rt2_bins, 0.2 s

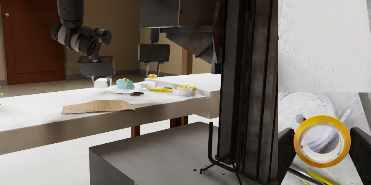R 551 -255 73, 14 -5 -99, -40 -92 -1, 47. L 600 16 46, 48 -43 -77, -67 -75 0, 59. Camera -644 644 265, 81 -55 -19, -56 -83 0

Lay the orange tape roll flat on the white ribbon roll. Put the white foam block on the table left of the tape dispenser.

0 133 131 127 127 127 146 136 132 123 127 128 128 130 101
